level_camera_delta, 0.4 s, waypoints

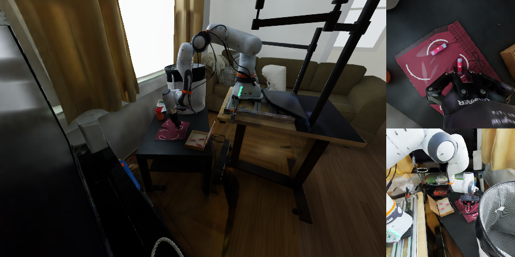R -137 720 1115, 18 97 16, 65 0 -76, 28. Camera 744, 0 55 83, 100 0 0

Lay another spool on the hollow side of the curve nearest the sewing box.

R552431459500518501499
